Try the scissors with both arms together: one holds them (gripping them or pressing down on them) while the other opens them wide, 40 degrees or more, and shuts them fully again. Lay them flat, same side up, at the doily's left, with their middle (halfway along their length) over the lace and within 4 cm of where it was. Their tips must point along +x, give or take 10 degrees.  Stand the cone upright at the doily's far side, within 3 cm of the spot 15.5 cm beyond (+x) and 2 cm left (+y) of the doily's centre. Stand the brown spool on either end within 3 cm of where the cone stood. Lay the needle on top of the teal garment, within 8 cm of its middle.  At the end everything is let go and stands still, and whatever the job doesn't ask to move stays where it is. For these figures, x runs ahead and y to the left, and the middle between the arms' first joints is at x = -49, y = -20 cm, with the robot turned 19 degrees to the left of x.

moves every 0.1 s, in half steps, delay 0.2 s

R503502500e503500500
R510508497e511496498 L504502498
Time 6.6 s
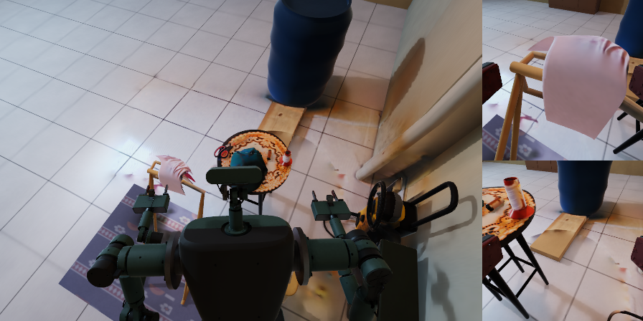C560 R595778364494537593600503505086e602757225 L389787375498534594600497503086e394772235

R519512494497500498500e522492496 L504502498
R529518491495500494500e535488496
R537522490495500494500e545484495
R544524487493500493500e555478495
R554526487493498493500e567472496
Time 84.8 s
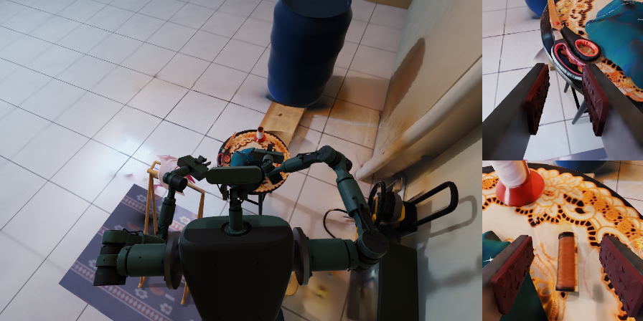C560 R535792432513570570598500481043e579695366 L451784410547562563580500440021e412777302

R501510498500502500500
R501510498
R500508497498502499500
R501504498
hold
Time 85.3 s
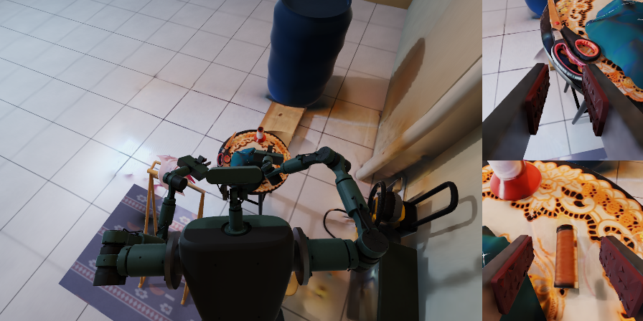C560 R535795431514570570598500480043e578697366 L451784410547562563580500440021e412777302

hold
hold
R500506503
R503512507
R503514507
R503514507
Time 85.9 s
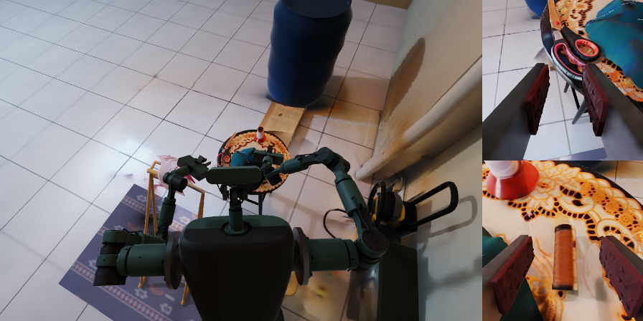C560 R536796432515571569598500479043e578698366 L451784410547562563580500440021e412777302

R501512506500498500500
R502508504
R502508501
R502510501
R502510501
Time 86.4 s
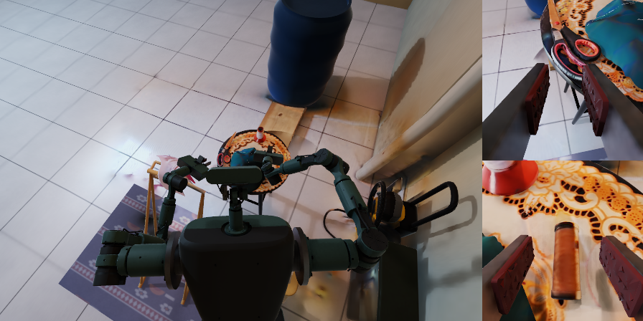C560 R536799433514571569598500480043e578700366 L451784410547562563580500440021e412777302

R499510502
R499508502
R500508500
R502506501
R500506500
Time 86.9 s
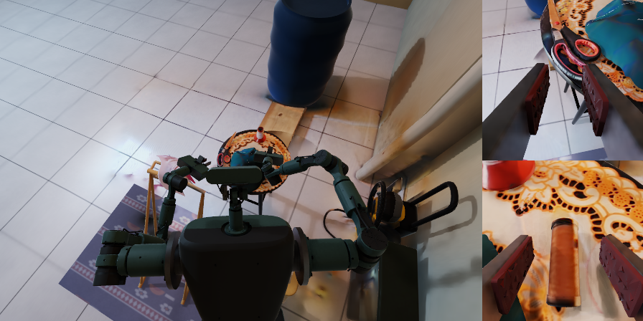C560 R536801434514571569598500480043e577702366 L451784410547562563580500440021e412777302

R500508500
R500510500
R500510500
R500510500
R500506500
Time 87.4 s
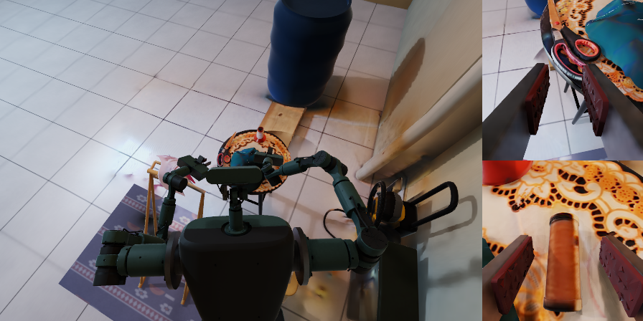C560 R536803434514571569598500480043e577704366 L451784410547562563580500440021e412777302

R500502500500498500493
R500500500500498500493
R500500500500500500485
R500500500500500500485
R500500500500500500485
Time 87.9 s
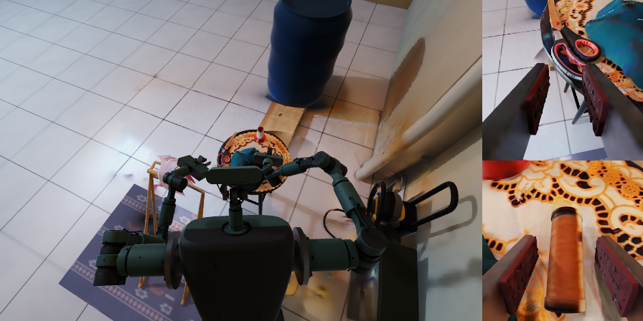C560 R536804434514571569598500481034e577705366 L451784410547562563580500440021e412777302

R500500500500500500485
R500500500500500500487
R500500500500500500487
R500500500500500500493
R500500500500500500493
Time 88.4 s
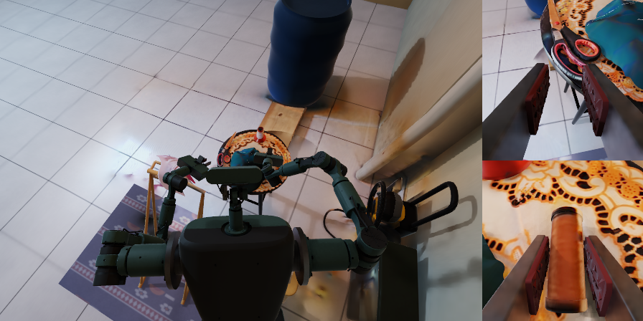C560 R536804434514571569598500481021e577705366 L451784410547562563580500440021e412777302

R500500500500500500493
hold
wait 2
R500488500
R500476500
R500470500
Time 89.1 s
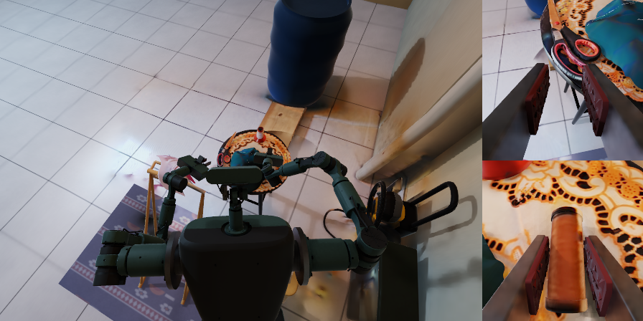C560 R536804434513571569598500481021e577704366 L451784410547562563580500440021e412777302

R500470500
R502472501
R507476497500502503490
R513476495
R516476494500502503490
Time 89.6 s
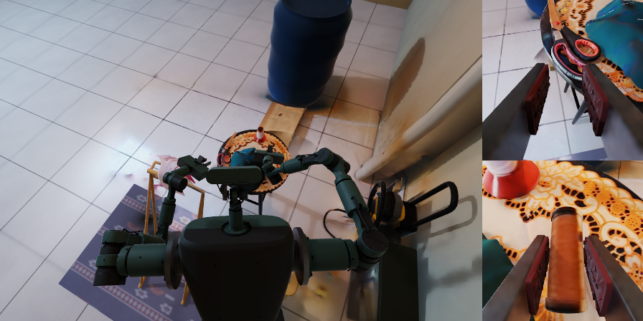C560 R536796433513571569598501481021e579698366 L451784410547562563580500440021e412777302

R516476494
R515476493500502503490
R508484496
R513494495502502504490
R521500491501502506490
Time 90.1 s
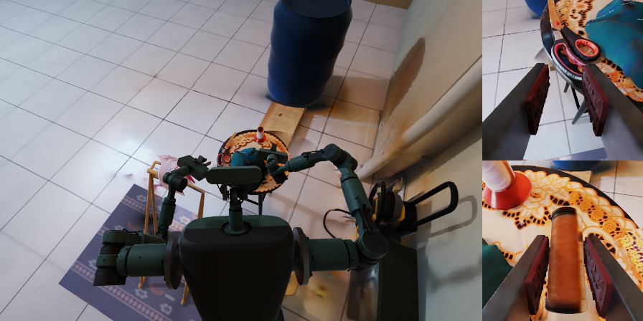C560 R540791432513571569598503479021e584693367 L451784410547562563580500440021e412777302

R527500490501502506490
R527500490501504506490
R527500487501504506490
R527498487
R521498491500502503490
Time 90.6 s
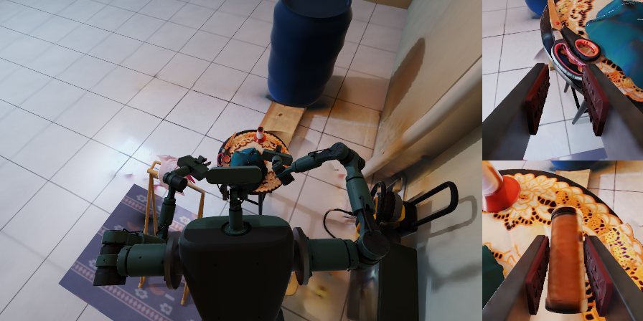C560 R545791429511571570597508476021e590691367 L451784410547562563580500440021e412777302

R520500492501504506490
R524500490501504506490
R528500488501502506490
R527500487501502506490
R525500489501504506490
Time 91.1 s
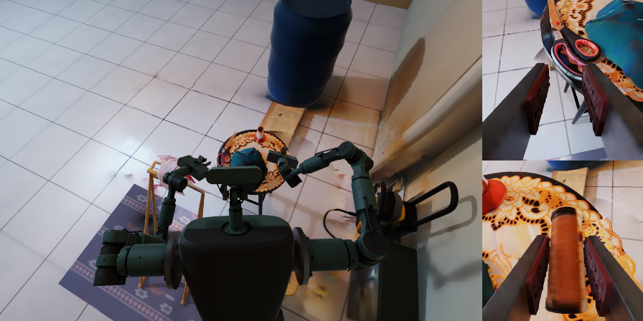C560 R551791426510571570596513473021e596690367 L451784410547562563580500440021e412777302

R524500490
R523500492500502503490
R513500495506536536490
R504500498508568567490
R500502497508576575490
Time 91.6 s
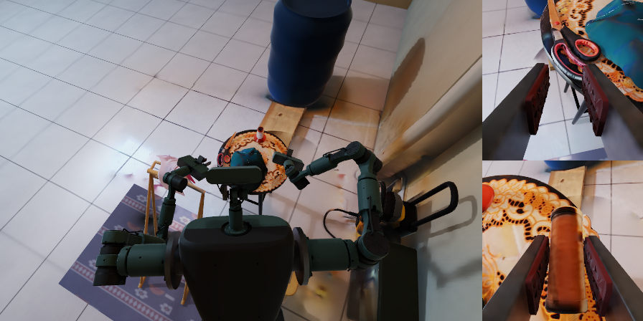C560 R557790424509571570592522466021e604690366 L451784410547562563580500440021e412777302

R500502500510576576490
R501504498510576576490
R503502500508576575490
R501502498508576575490e520536492
R501502498510576576490e513526495
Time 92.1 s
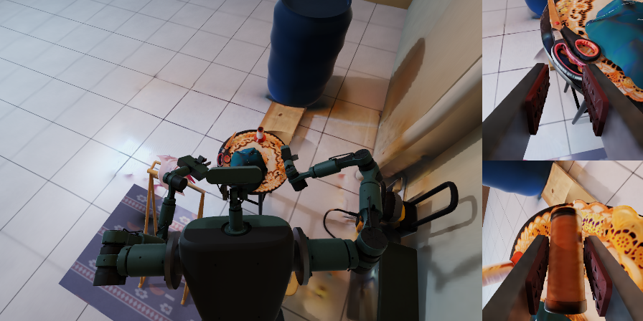C560 R557791423509571570515569429021e613703365 L451784410547562563580500440021e412777302

R500500500511574574490
R500502500510576576490
R501504498510576576490e510528493
R501504498508576575490e505516496
R500500500508574575490
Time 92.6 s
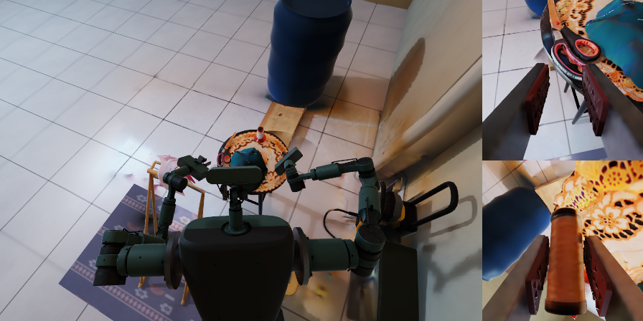C560 R557791423509571570423549460021e618713362 L451784410547562563580500440021e412777302

R498500499510574576490
R501510498505542541490e498508499
R501520498500508507490e487476511
R502514501
R500514500
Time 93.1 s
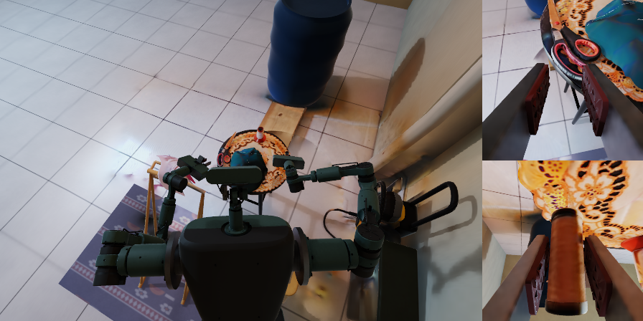C560 R557792423509571570401500512021e620719361 L451784410547562563580500440021e412777302

R500514500e486478510
R500514500e481468513
R499502504
R499504502
R500508500e485480507
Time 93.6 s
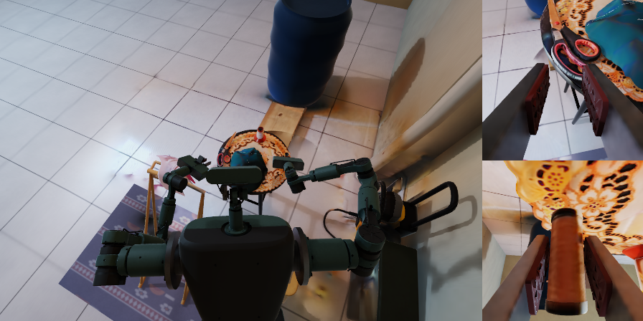C560 R557796423509571570401500512021e617714363 L451784410547562563580500440021e412777302

R500510500e481474509
R499506502
R499508502
R500508500
R498508499e489492505
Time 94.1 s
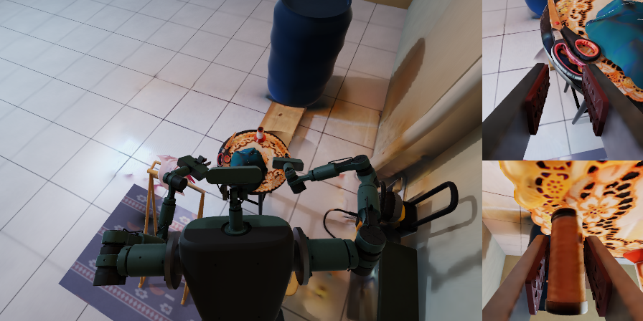C560 R557798423509571570401500512021e614710364 L451784410547562563580500440021e412777302

R498510499e488490503
R500508500
R500508500
R500508500
R500508500
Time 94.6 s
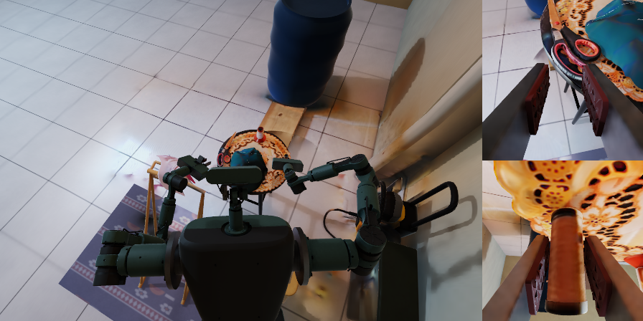C560 R557800423509571570401500512021e613710364 L451784410547562563580500440021e412777302

R500504500
hold
hold
hold
R500500500500500500529
R500500500500500500529
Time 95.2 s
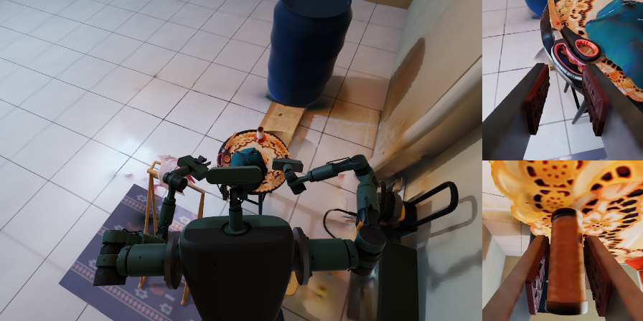C560 R557801423509571570401500512021e613711364 L451784410547562563580500440021e412777302

R500500500500500500518
hold
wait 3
R499492492
R497484483
R497480480
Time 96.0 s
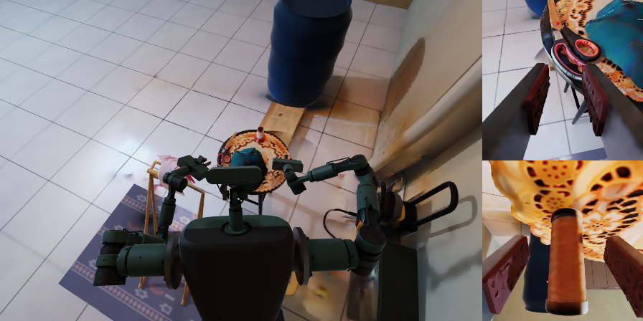C560 R557801423509571570401500512049e613710364 L451784410547562563580500440021e412777302

R498480482
R500488490
R500486490
R497482483
R497478480
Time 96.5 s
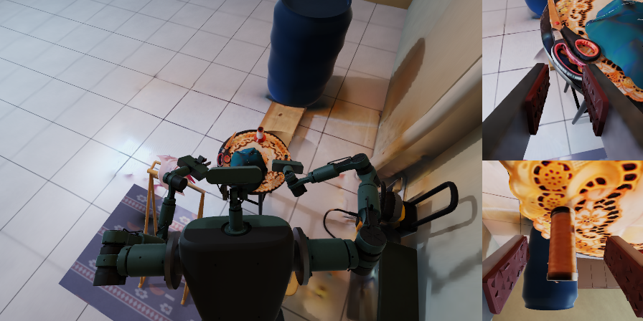C560 R556797418508571570401500512049e613708364 L451784410547562563580500440021e412777302

R498478482
R498478482
R498484489
R498484489
R499480484
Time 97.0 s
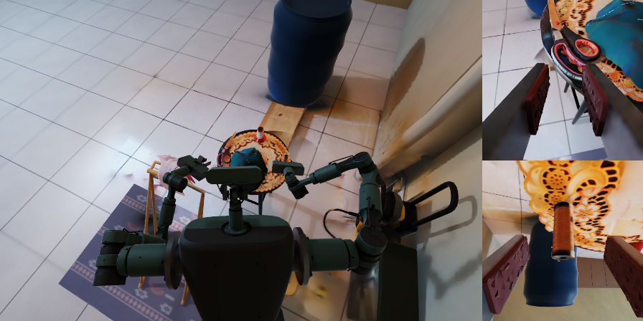C560 R555792414508571570401500512049e614705364 L451784410547562563580500440021e412777302

R497476483
R497476483
R497478483
R497478483
R499478484
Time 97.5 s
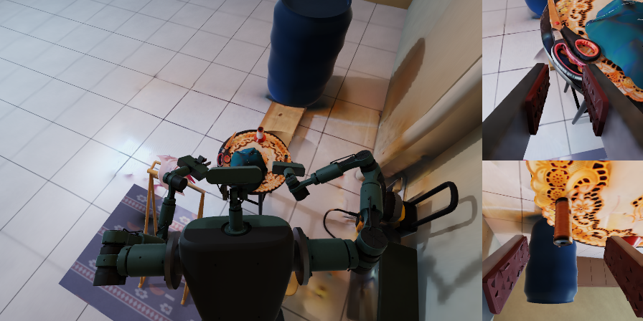C560 R554786410508571570401500512049e615702364 L451784410547562563580500440021e412777302

R500488490
R500496497
hold
hold
hold
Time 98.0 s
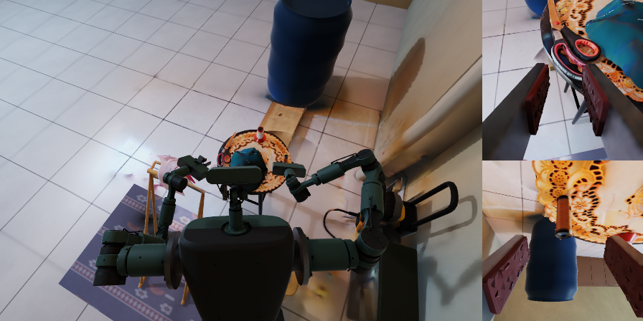C560 R554783407508571570401500512049e615701364 L451784410547562563580500440021e412777302

hold
hold
hold
hold
hold
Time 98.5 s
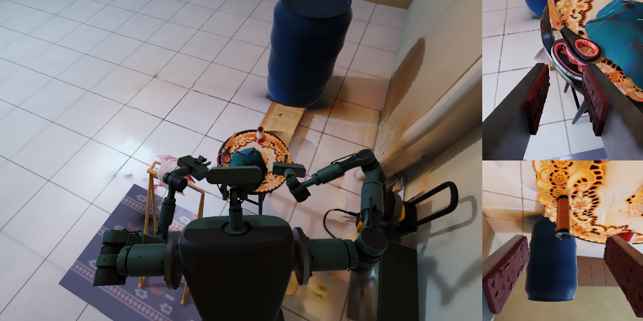C560 R554783407508571570401500512049e615701364 L451784410547562563580500440021e412777302

hold
hold
hold
hold
hold
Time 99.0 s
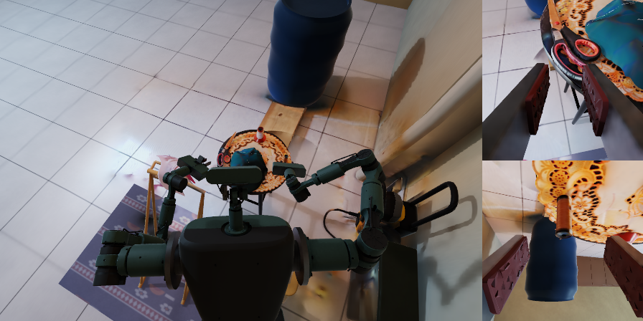C560 R554783407508571570401500512049e615701364 L451784410547562563580500440021e412777302

done
